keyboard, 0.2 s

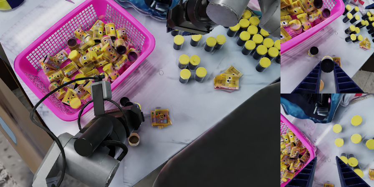R 101 762 450, -29 91 30, 95 31 -2, 47. L -25 788 236, 28 73 63, 91 -41 6, 28. Camera 899, 0 94 33, 100 0 0

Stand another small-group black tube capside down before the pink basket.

R> d8 f22 w32 i8 q4 l7 L> d2 f17 w3 k4 e1 j9 x10
